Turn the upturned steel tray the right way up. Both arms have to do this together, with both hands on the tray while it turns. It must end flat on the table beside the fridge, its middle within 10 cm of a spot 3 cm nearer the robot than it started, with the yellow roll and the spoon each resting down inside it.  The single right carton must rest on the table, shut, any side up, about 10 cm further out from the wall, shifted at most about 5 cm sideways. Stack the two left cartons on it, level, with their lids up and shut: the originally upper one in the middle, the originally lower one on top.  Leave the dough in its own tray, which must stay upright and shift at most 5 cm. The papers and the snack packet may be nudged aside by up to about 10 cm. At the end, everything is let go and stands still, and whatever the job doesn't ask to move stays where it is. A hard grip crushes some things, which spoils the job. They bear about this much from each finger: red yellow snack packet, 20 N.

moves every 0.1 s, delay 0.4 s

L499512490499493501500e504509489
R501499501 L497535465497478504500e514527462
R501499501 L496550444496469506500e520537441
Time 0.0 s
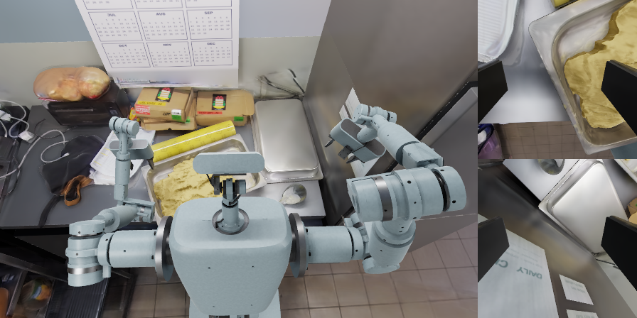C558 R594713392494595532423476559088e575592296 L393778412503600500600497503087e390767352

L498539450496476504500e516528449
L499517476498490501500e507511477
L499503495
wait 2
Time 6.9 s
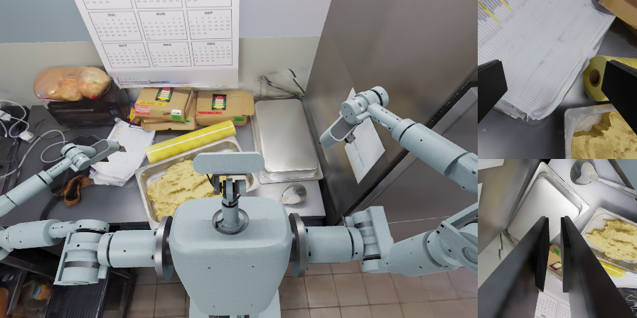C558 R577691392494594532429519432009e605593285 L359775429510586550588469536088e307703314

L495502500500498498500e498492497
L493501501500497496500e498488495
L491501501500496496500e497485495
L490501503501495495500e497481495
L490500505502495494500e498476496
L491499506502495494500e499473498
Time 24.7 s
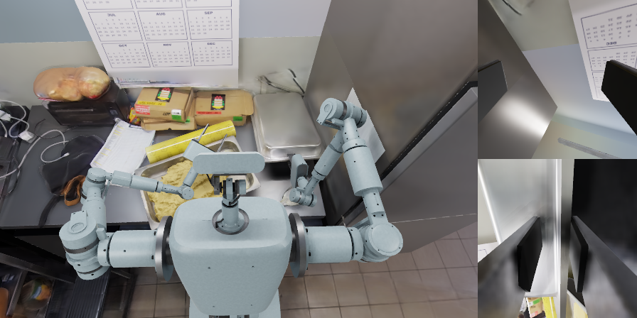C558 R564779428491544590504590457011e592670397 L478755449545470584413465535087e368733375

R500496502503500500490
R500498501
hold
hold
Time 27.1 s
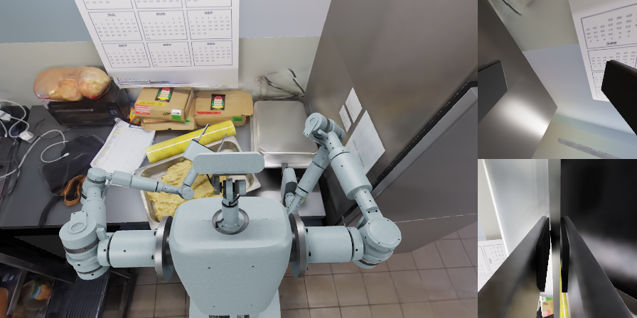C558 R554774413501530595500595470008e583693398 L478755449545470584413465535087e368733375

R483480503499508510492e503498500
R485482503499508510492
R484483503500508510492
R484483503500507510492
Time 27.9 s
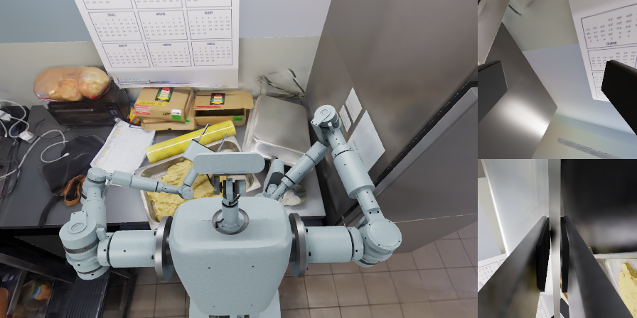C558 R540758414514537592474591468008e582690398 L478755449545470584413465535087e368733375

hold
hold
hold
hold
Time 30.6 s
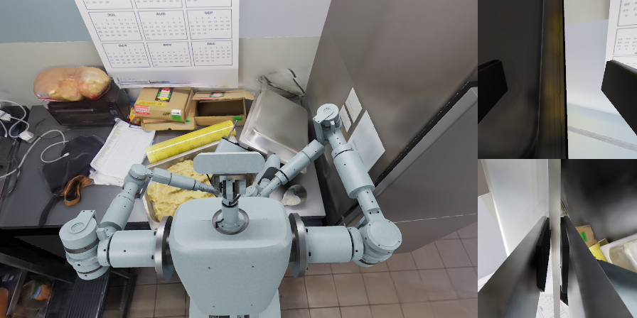C558 R537753415518536591461588473008e581690397 L511747450542456580410470531087e406735380

L500500500500500500462
L499500500500500500478
L500499500500500500478
L500500500500500500478
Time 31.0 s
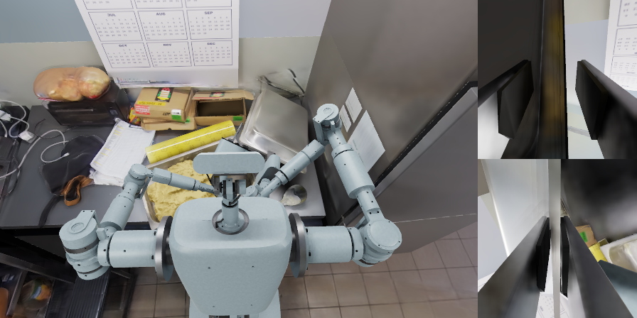C558 R536753415518537591461588472008e581690397 L512748450543457580410470532022e406735380

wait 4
R498497501501502503492 L500494502501501502490
R496494501501503506492 L501489503501503505490
R495494500502503506492 L501486504502503506490
R495494501502504506492 L500485504503503506490
R495495500502504507492 L500486503502503506490
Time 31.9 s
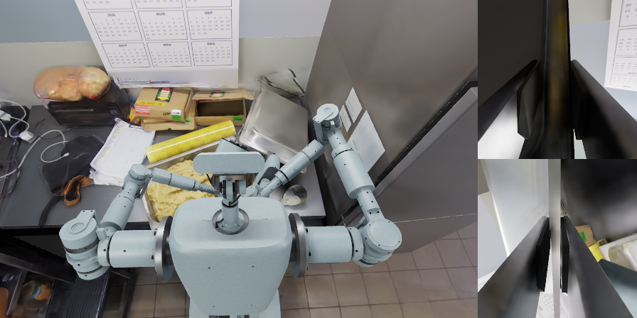C558 R536753415518537591461588473008e581690397 L512748450543457579410469532023e405735381

R497496500502502505492 L499491503501502504490
R496498500502503505492 L500491502503502504490
R495497500503504507492 L502488501504504506490
R494497499504504509492 L502486502504504508490
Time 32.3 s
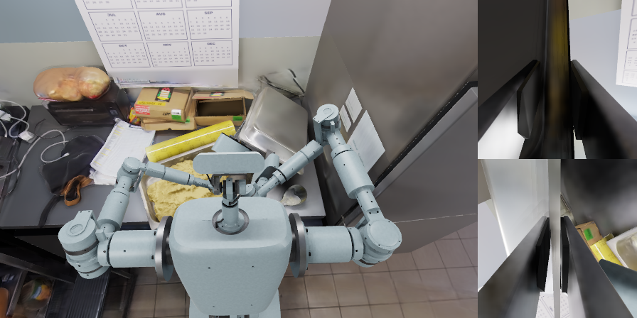C558 R534750415520536591451585478008e580691397 L513742451552460575416460536023e399727385

R494497499504504508492 L501485502504503507490
R494499499504504509492 L502486501505504507490
R494500498505504510492 L503486500505504509490
R494499498506505510492 L503486499505504509490
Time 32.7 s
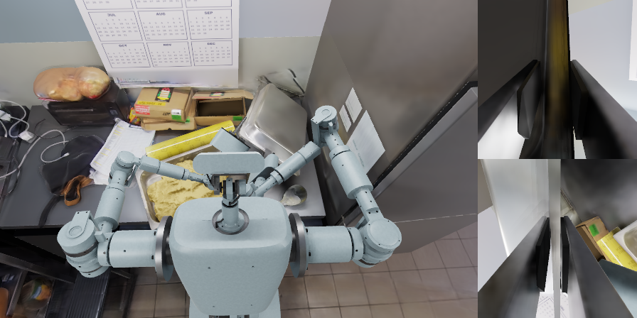C558 R533749415521534592445581482008e578693397 L513738451558461572421452538022e396721387

R495500499504503507492 L502490500504503505490
R496500499503503507492 L503490500504502506490
R496499499505504510492 L505488498505503508490
R494500499506504511492e496516497 L506487498506504509490
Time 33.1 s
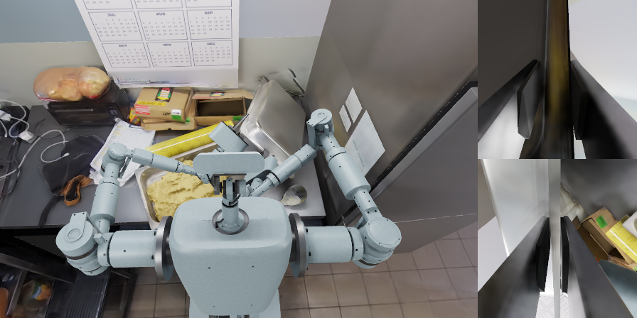C558 R530748415523530593433574493008e575697396 L515732451568465564431439539022e391711390

R496500499503503507492e499514498 L503492500503502506490
R497499499502502507492 L503491500503502505490
R496497500504503509492 L506489499504503508490
R496497500504504510492 L506487499504503509490
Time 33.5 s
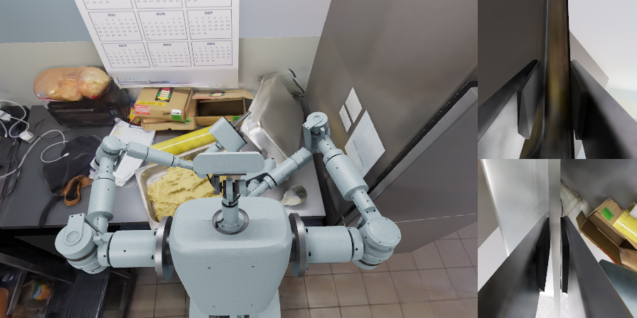C558 R528747414525527593425566501008e573701395 L517727450575469559441429538022e389702391

R497498500503503508492 L504490499503502506490
R496498500503503508492 L505491500503503506490
R496497501504504510492 L508489499504504509490
R496497501504504511492e500512497 L508488498505503510490
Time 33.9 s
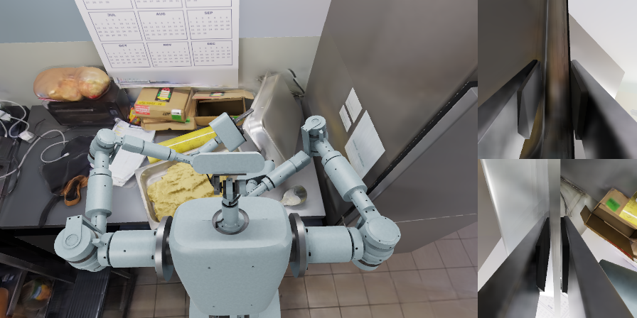C558 R527746414526525593418557507008e572705394 L520723449580475554450421537022e387693392

R497498500503502507492e501511498 L504492499503502506490
R498499500503502508492 L505492499503502506490
R497498500504504511492 L509492498504503509490
R496498500504504511492 L509491498504503510490
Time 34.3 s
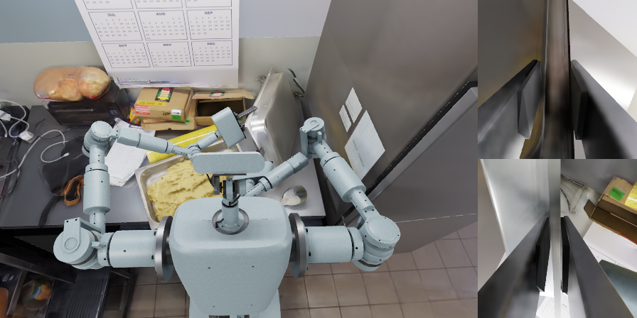C558 R525745415528524593412546514008e571708393 L523720449585482549462414535022e387684392

R496499500504504512492 L510492497505503510490
R496499500505504513492 L511493496505504511490
R496500500505503511492 L510495497504503510490
R496500500504503511492 L510496497504503510490
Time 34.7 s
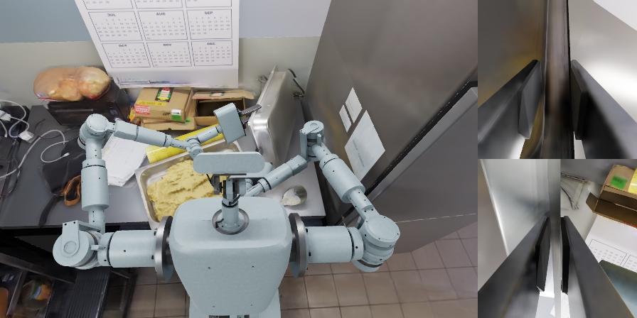C558 R524744415529523593408534520008e571711392 L526717448589491545475408531022e389673391

R496500501504504513492e500515495 L511496496504504511490
R497500500504503511492e501515495 L509496497504503509490
R497501499504503510492 L510498496503503509490
R496501500504504513492 L512500495503503511490
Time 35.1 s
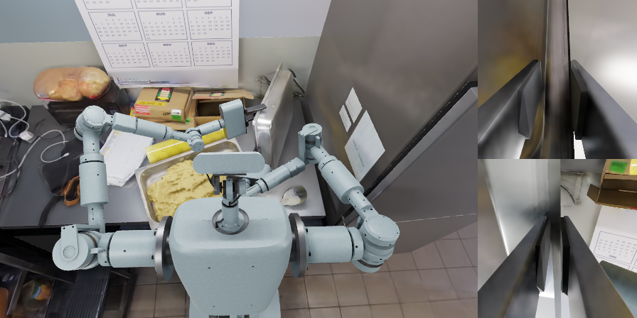C558 R523743415530522593405517527009e570715391 L531715446592503539492404526022e392662390

R497501500503503511492 L509499497503502509490
R497500498503503510492 L508501495503503509490
R496499498503504512492 L510502493503504511490
R495499498503503511492 L509501494502503509490
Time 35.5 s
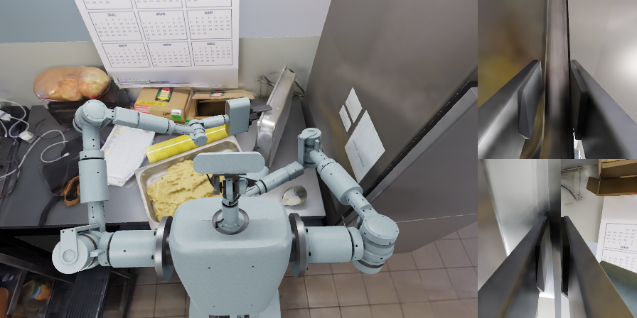C558 R521743415532521592405499533009e569720389 L536715444592516535510402520022e397653387

R496500497503503511492 L509502494502502509490
R496500496503504511492e497515493 L509505492502502510490
R496501496503503511492e497515492 L509504492502503510490
R498502497501501507492 L506502496500502505490
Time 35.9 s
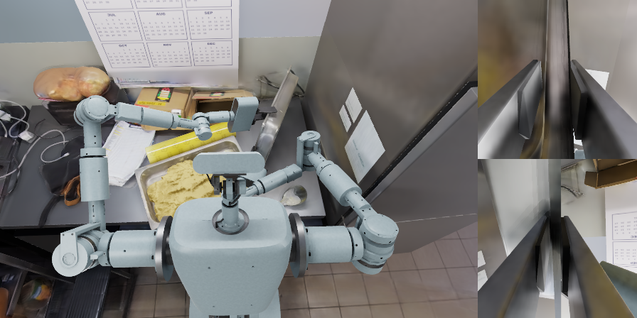C558 R520743415532522592408485536009e568723388 L539716441591527532524404515022e402646384

R499501497501502506492 L505503497500501504490
R498501497502503508492 L507507494501501508490e509497498
R498501496503503510492 L509507492501502508490
R498501496502502507492 L507505494500502506490
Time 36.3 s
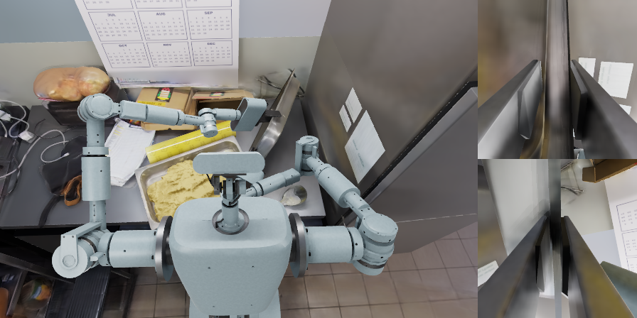C558 R519743414533524591413470539009e567727385 L543718438587539529538408509022e407642382

R499502497501501507492 L507506495500501506490e507503501
R500502497502502508492 L508507494501501507490e510502500
R501502496502502508492 L508508493501501507490
R501502496501502508492e501512494 L509509494500501506490
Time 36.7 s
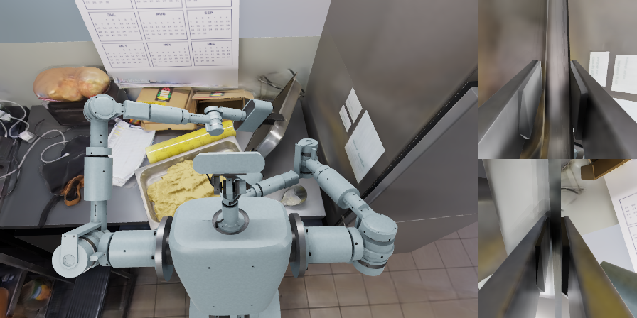C558 R518743412534525591419460542008e567730384 L546721435583548527549413505022e409643383

R501501497501502505492e501510494 L506505496500500504490
R501502497501501505492 L506505495500500504490
R501501496501501507492 L507507495500501506490e508509503
R502501496501502507492 L509507494500502506490e510512503
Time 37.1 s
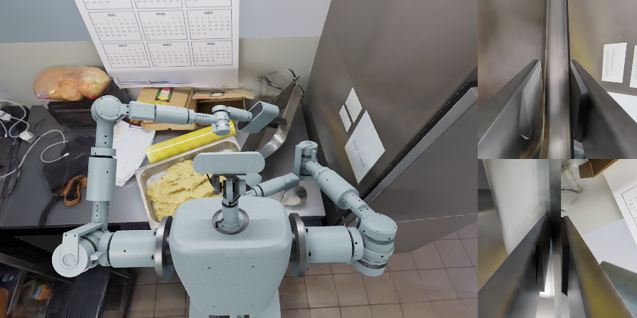C558 R518744411534527590425450543008e567732383 L549724433578557527558419502022e412645383

R502502496501502507492 L509508493500501506490
R502501496501502506492 L508507494500501505490
R502501496501502506492 L507507494500501505490e511508501
R502502497501502506492 L507508494500501505490
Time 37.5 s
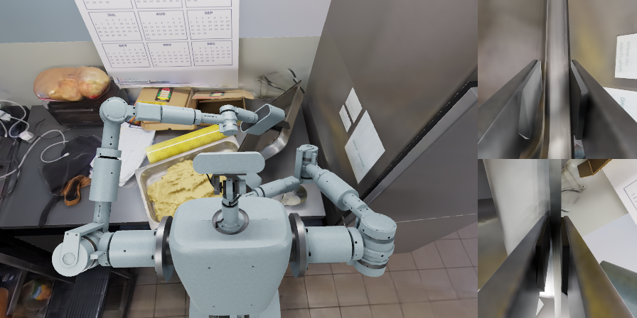C558 R519744410533529590432441544008e568736381 L552727430573564525566425499022e417648384

R503502497501502505492 L507507495500501505490
R502502497501501505492 L507507495500500505490
R502502497501501505492 L506506495500500504490
R502501498500501504492 L505505496499500503490
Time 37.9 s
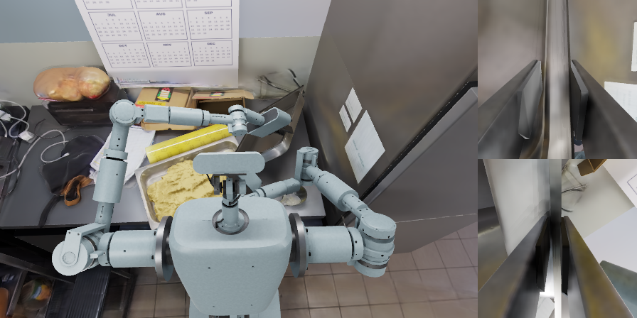C558 R520745408533530589438436545008e568738380 L555731428568569524572431496022e422650384

R501501498500501503492 L504505497499500503490
R501501498501501503492 L504505498500500503490
R500501499501501503492 L503505498
R501502499500501503492 L502504498499499502490e504508502
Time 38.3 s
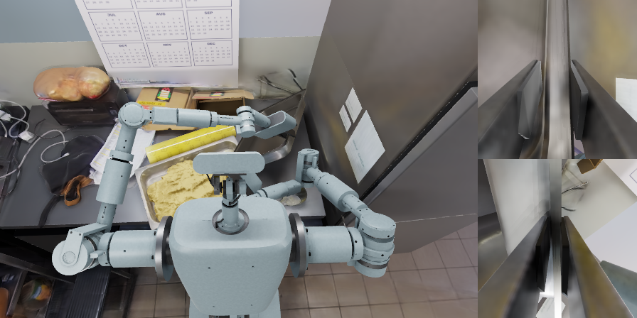C558 R521745407533532589445430545008e569740379 L558734425563574524577437493022e428651383

R501502498 L502504498499499503490e504509502
R500501499501501502492 L503504498
R500501499501501502492 L502503499500499501490
L502503499
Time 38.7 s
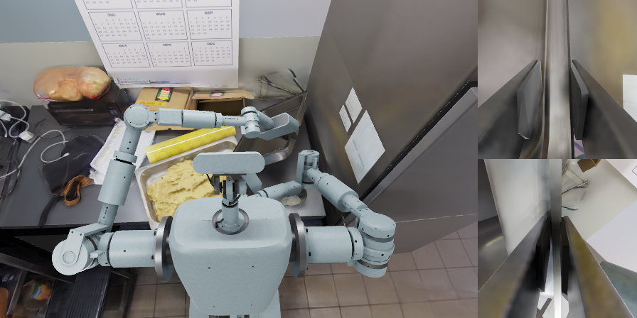C558 R522746407533532589449427546008e569741378 L559736424560577523580440491022e431653382

R501500499500500502492 L502502499499499501490
R501500499 L501502499
L501502499499499501490
R500501500501501502492 L501502500e502508502
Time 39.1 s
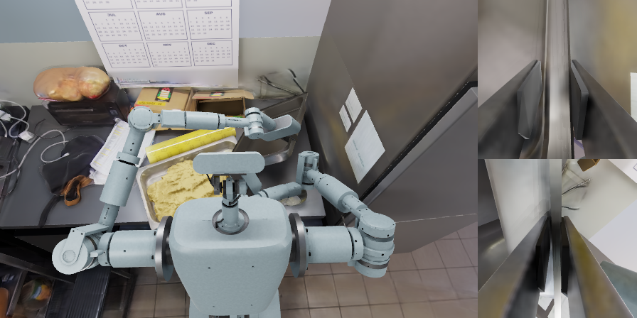C558 R522746406534533588452426546008e569742377 L560737423558578523581443490022e433655382

L502502500500499501490e501509503
R500501499 L501503499
R500501499500500501492 L501502499499499500490
L501501500499499501490
